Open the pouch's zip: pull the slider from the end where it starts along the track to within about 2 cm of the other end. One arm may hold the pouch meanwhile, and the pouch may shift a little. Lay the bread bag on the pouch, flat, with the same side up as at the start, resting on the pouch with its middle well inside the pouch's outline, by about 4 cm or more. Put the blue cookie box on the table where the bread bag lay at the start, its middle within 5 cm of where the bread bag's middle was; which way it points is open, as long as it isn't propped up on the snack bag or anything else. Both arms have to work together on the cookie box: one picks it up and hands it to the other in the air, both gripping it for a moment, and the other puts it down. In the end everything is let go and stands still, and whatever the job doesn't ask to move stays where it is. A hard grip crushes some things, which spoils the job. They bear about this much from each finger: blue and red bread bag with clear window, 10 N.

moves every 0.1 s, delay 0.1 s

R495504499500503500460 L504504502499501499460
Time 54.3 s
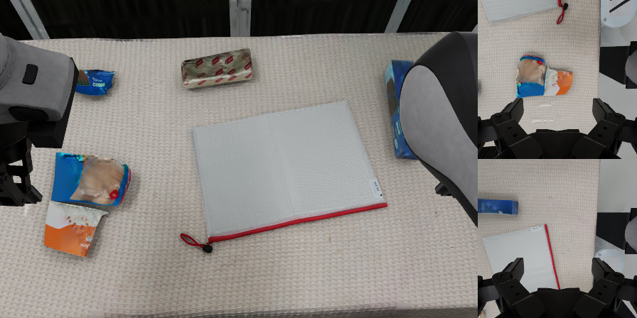C565 R566640312502600497502497400085e565552196 L442640310498600496496496400085e441553195

R489507498500506500460 L509508504498502498460
R474518496500514500460 L522519511496504495460
R459529494501521500462 L535531518494506493460
R443543491501530501477 L550546526491509489460
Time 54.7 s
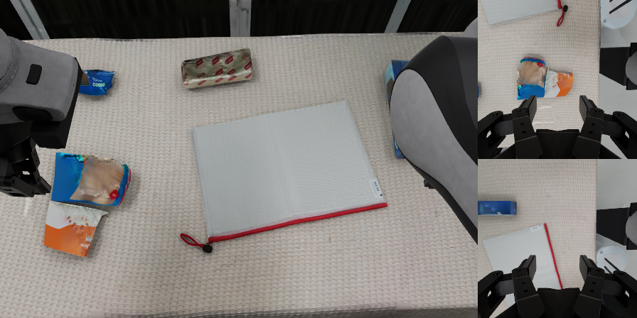C565 R562642312503600497495497400050e565552196 L444641311500600496495496400048e441552197

R433552489501535501488 L559557532488512488460
R428557487501538501500 L563563537486513487471
R427559488500540501500 L565565540485513487486
R427559489500541501500 L565565542485513486500
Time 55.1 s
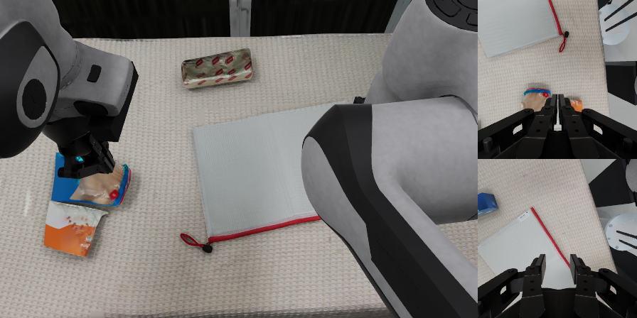C565 R543654309502600499461500408032e561552197 L460654317511599488484490402002e440547214

R427559490499541502500 L565565543485513486500
R426559490499541502500 L563564541485514486500
R425560489498541503500 L562564539486514485500
R424560489498540503500 L554566532490511489499
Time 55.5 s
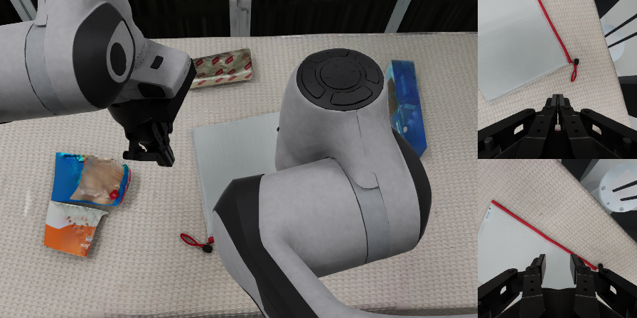C565 R523669305503600502427504432032e556549206 L478671327521594474470480407001e445547244

R423559490497540504500 L547568524493507493499
R431554493496534505500 L537567515496503496499
R441550496496527505500 L531565507498502497499
R453547498495517505500 L524555503499501497499
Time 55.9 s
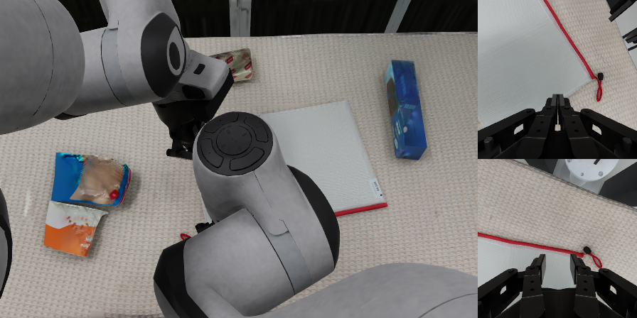C565 R503684301504600504407505464032e550547222 L491689333524591466463476410001e451554266

R464536499494509507500 L518546502499501497499
R473527498493504507500 L512529503
R480524499493502506500 L508517505
R487517500498502501500 L507509505
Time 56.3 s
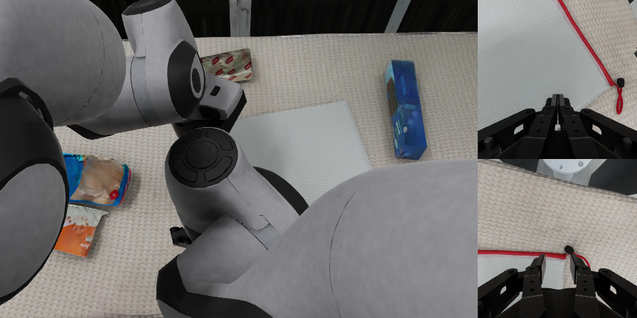C565 R494693300500600501404500473032e550547242 L495701332525590464463475411001e454559275

R488517498e483507517 L506512505
R488518496e475508508 L506518503
R489516496e475507504 L505523502
R490515498e477506503 L505526502
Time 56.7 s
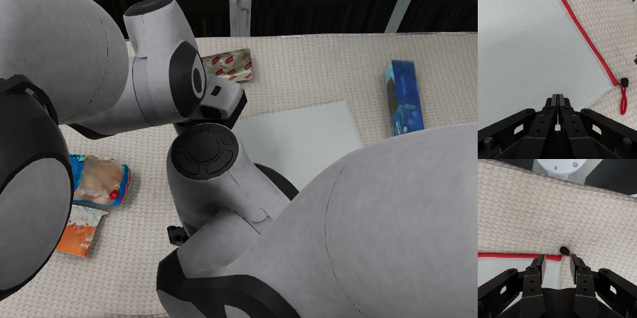C565 R493695300498600499404498473032e550548247 L495703333525590465463475410001e455560276

R492513500e479506504 L505522502
R494512502e481506504 L506516502
R495511503 L506512503
R497510504 L506511503
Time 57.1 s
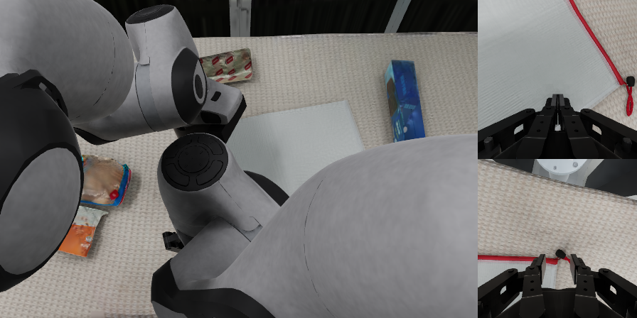C565 R491696299499600500404499472032e548548246 L495706333525590465463475410001e455562278

R498509505 L506511502
R499509505 L506512502
R499508503 L505512502
R498506502 L504511501
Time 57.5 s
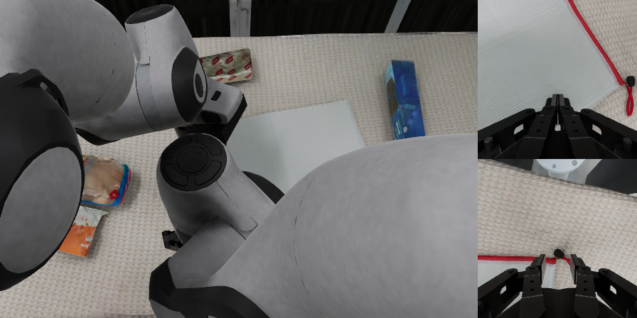C565 R491697300499600500403500474032e546549247 L495706333526590465462476411001e455562278

R498503500 L503511501
L502511500
L502511500
R500498499 L502511500
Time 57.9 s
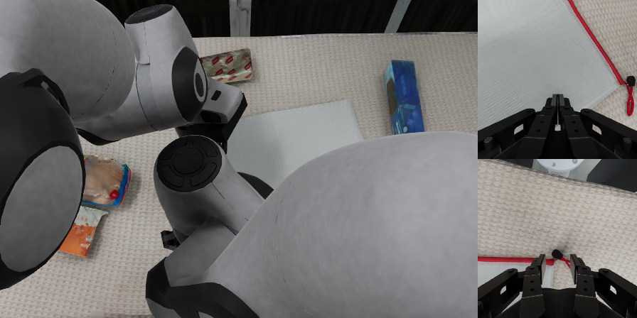C565 R490699300500600500403500474032e544550248 L496706333526590465462476411001e455562278

R501498499 L502511500
R501498499 L502511500
R501498499 L502511500
R501498499 L502511500
R501498499 L502511500
R501498499 L502511500
R501498499 L502511500
R501502498 L502512500
R502506498 L502513500
R502511498 L502513500
R503515497 L502513500
R503515497 L502513500
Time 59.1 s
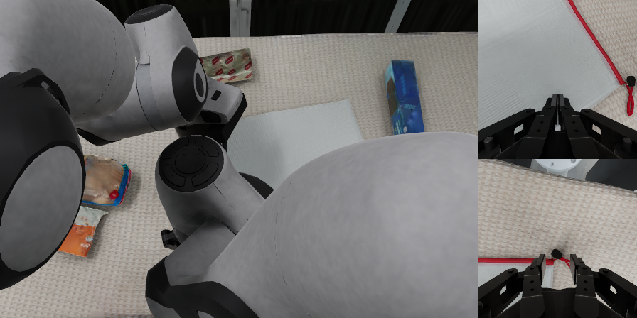C565 R490699300499600500403499476032e544550248 L496706333526590465462476411001e455562278

R502516497 L502513500
R501516498e480507502 L502513500
R500516498499497499500e478508501 L502513500
R500516499500497499500 L502513500
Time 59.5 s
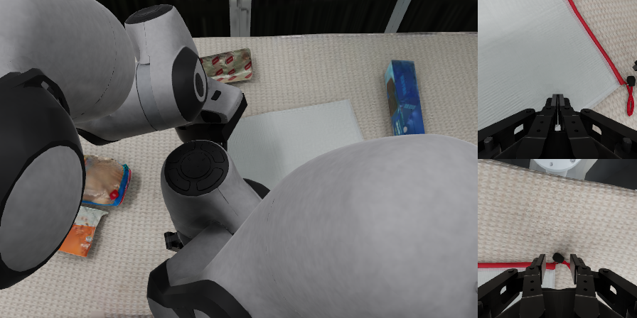C565 R491702299499600500403499477032e542550248 L496706333526590465462476411001e455562278

R500516501501497498500 L502513500
R500515503501497498500 L502513500
R501513504500497498500 L502513500
R501510504500497499500 L502513500
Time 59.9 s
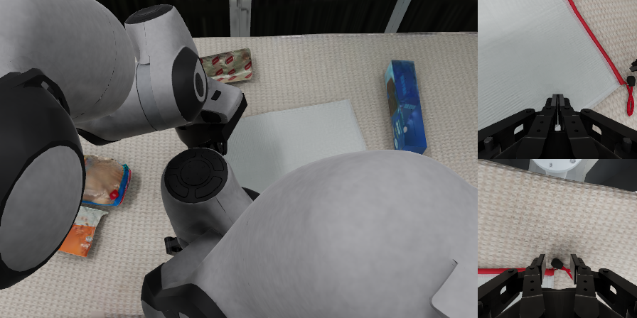C565 R491704298499600500403499477032e539551248 L496706333526590465462476411001e455562278

R499508504500497499500 L502513500
R499507504500497499500e488505500 L502513500
R499507504 L502513500
R499507504501497499500 L502513500
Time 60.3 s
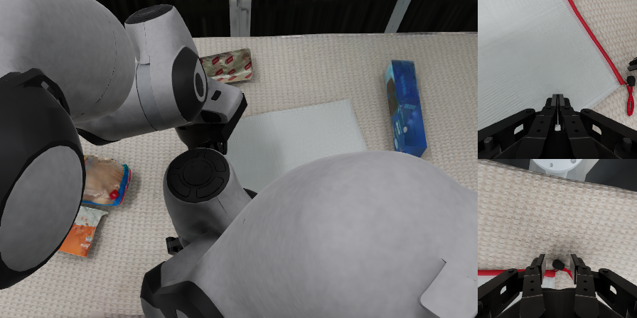C565 R491705298499600499403499477032e538552248 L496706333526590465462476411001e455562278

R499507503 L502513500
R499506503 L502513500
R500503502 L502513500
L502513500
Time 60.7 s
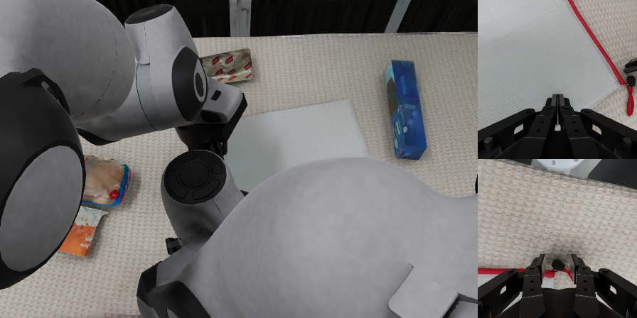C565 R491706299500600500403500475032e535553248 L496706333526590465462476411001e455562278

L502513500
R500498499 L502513500
R500498498 L502513500
R500498498 L502513500
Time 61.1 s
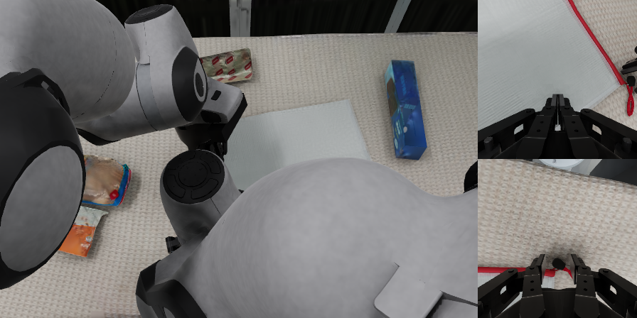C565 R491707300500600500403501474032e534553248 L496706333526590465462476411001e455562278

R500498498 L502513500
R500498498 L502513500
R500498498 L502513500
R500498498 L502513500
R500498498 L502513500
R501498498 L502513500
R501499497 L502513500
R501499497499500500468 L502513500
R501499497499500500468 L502513500
R501499497499500500468 L502513500
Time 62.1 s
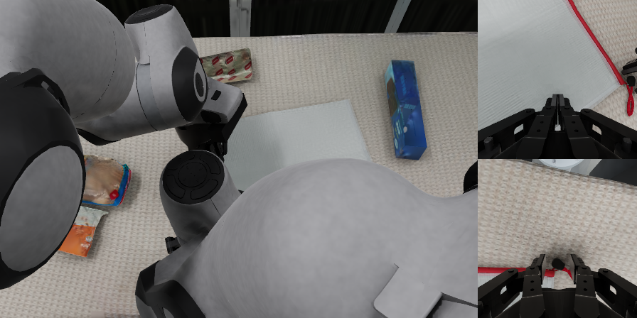C565 R491707300500600500403500474025e534553248 L496706333526590465462476411001e455562278

R501499497499500500482 L502513500
R501499497499500500482 L502513500
R501499497499500500482 L502513500
R501499497 L502513500
R501499497 L502513500
R501499497 L502513500
R501499497 L502513500
R500499498 L502513500
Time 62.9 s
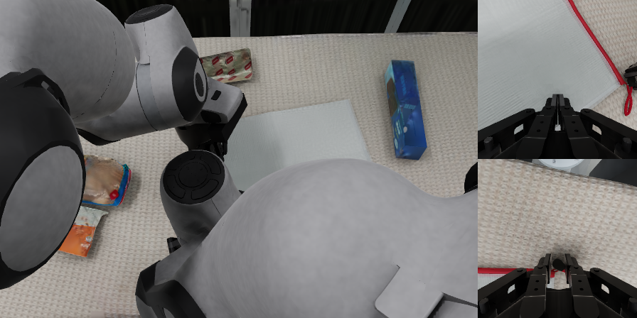C565 R491707300500600500403500474018e534553248 L496706333527590465462476411001e455562278

L502513500
L502513500
L502513500
L502513500
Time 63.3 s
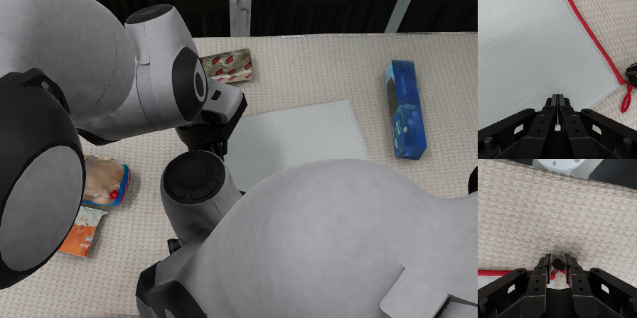C565 R491707299501600500403500474018e534553248 L496706333527590465462476411001e455562278

L502513500
L502513500
L502513500
L502513500
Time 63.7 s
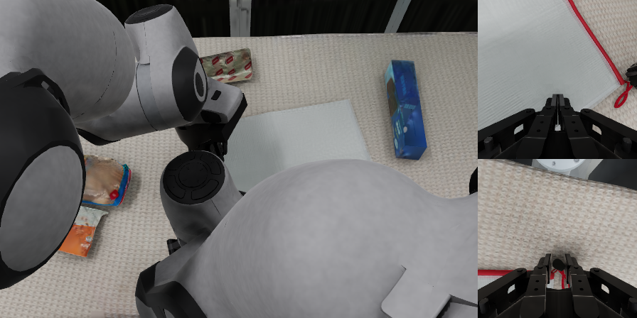C565 R491707299500600500403500474018e535553248 L496706333527590465462476411001e455562278

L502513500
L502513500
L502513500
L502513500
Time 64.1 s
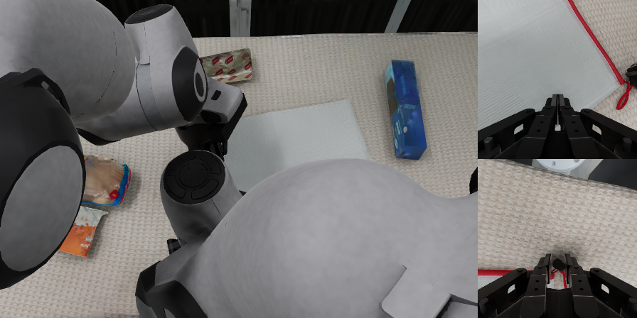C565 R491707299500600499403500474018e535553248 L496706333527590465462476411001e455562278

L502513500
R503497500 L502513500
R506493499 L502513500
R514486499 L502513500
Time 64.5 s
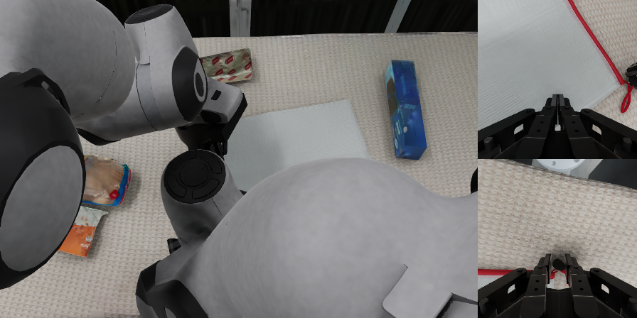C565 R491707299500600499403500474018e535553248 L496706333527590465462476411001e455562278

R523480498 L502513500
R534481500501498500490 L502513500
R541484501501496500490 L502513500
R549490502500494500490 L502513500
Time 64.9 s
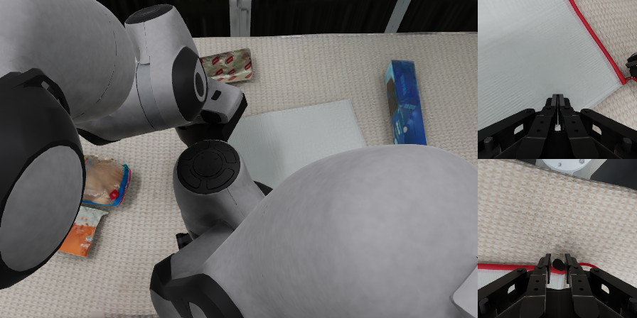C565 R496703301500600500404500473018e541550248 L496706333527590465462476411001e455562278

R556495504500492500490 L501513500
R561498508500490499490 L501513500
R562499511501489500490 L501513500
R561499511502489500490 L501513500
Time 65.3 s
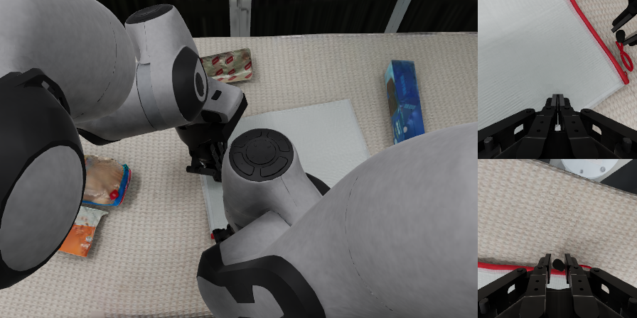C565 R509701302500600498405500467018e550548247 L496706333527590465462476411001e455562278

R560499511502489501490 L501513499
R560499511502489501490 L500513499
R559499511502489501490 L500513499
R559499511502489501490 L499513499
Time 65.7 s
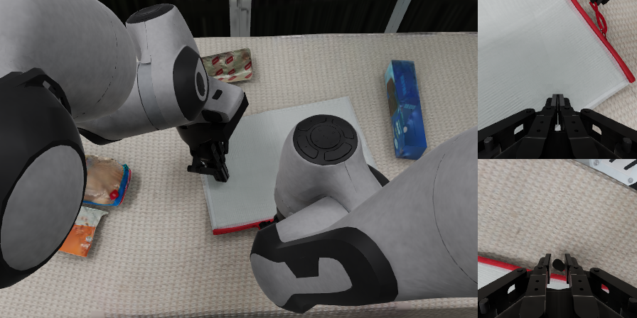C565 R527701306501600498410500457018e559547248 L496706334527590465462477411001e455562278

R559499511502489501490 L499513499
R558500511502489501490 L499513499
R558500512502489500490 L499513499
R558500512502489500484 L499513499
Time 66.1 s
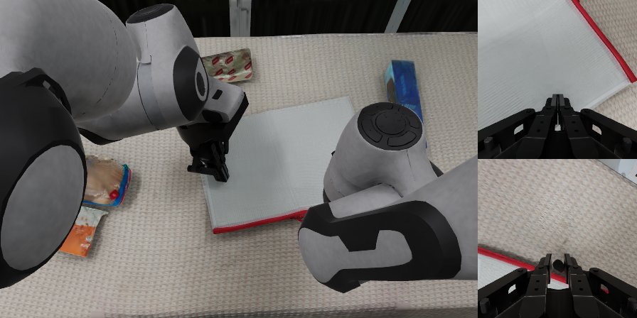C565 R544701310500600498415499448016e566547248 L496706334527590465462477411001e455562278

R559500513502489500484 L499513499
R559500514502489500484 L499513499
R559499517502489499490 L499513499
R556501518502492499490 L499513499
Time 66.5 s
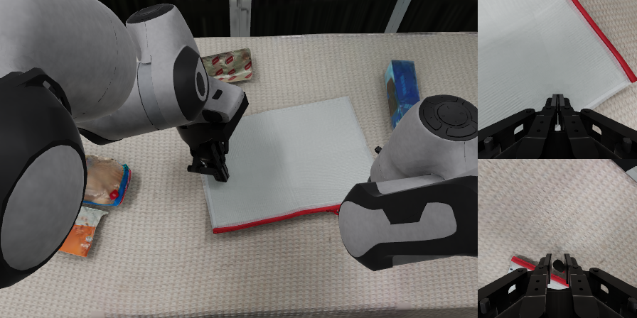C565 R563701314499600498422498437016e570547248 L496706334527590465462477411001e455562278

R554504518502495498490 L499513499
R551507517501497496490 L499513499
R552511516500498493490 L499513499
R551512515499498491490 L499513499
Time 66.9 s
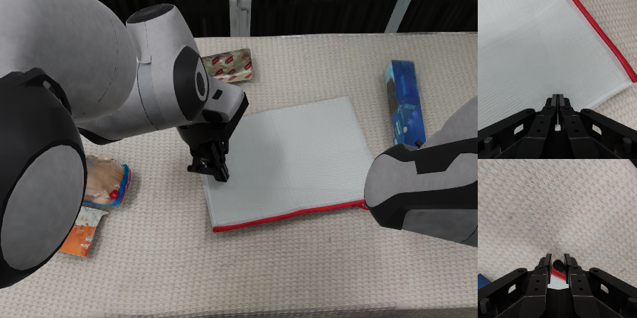C565 R572700317492600500425494434016e572547248 L496706334527590465462477411001e455562278

R549512514499499490490 L499513499
R541511511498499491490 L499513499
R533509509498500492490 L499513499
R524508507498500493490 L499513499
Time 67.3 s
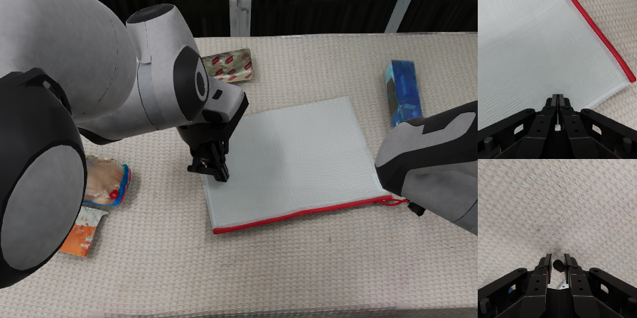C565 R583701320494600502426497433016e566548254 L496706334527590465462477411001e455562278

R518506506498500494490 L499513498
R514506505498499494490 L499513499
R513506504498499495490 L499513498
R513506504498500495490 L499513499
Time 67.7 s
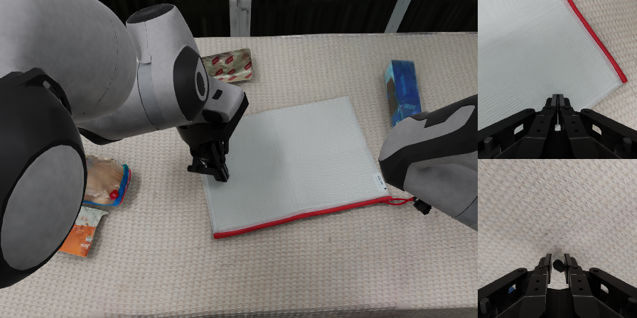C565 R585702321495600502426498433016e564549256 L496706334527590465462477411001e455562278

R513506504498500495490 L499513499
R512506503497500495490 L499513499
R510506501497500495490 L499513498
R507505500498500496490 L499513498
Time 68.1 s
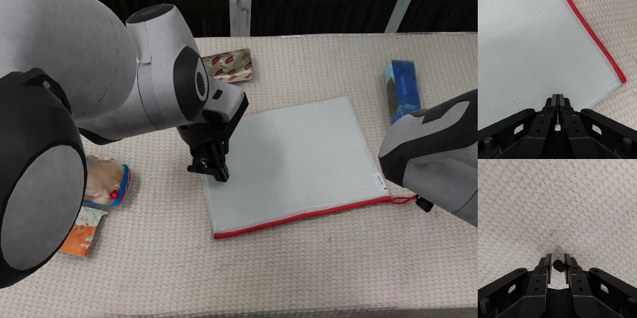C565 R587702322497600502426499433016e563549257 L496706334527590465462477411001e455562278

R503503499 L499513498
L499513498
R497499500 L499513498
R497498500 L499513499
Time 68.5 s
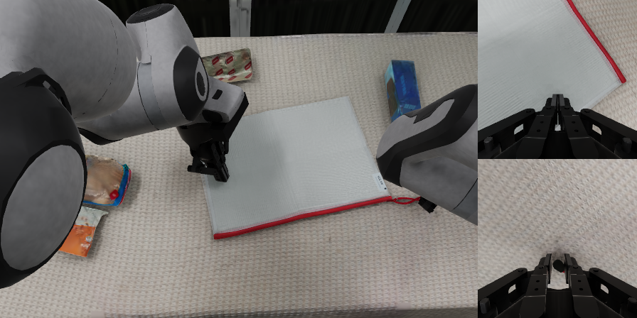C565 R589704321501600499427500432016e560551261 L496706334527590465462477411001e455562278

R497497500 L499513498
R497497500 L499513498
R498497500 L499513498
R499497499 L499513498
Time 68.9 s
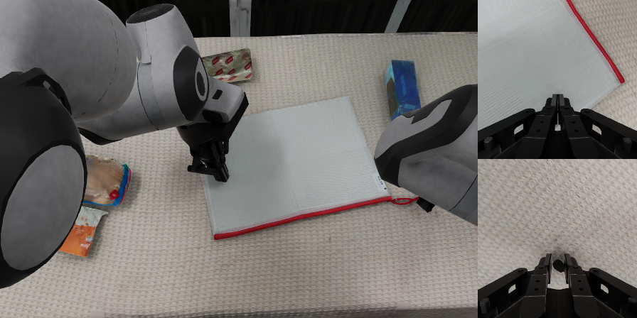C565 R589704322501600499426500433016e560551261 L496706334527590465462477411001e455562278

R500498499 L499513498
R499498498 L499513498
R499498498 L499513498
R498498498 L499513498
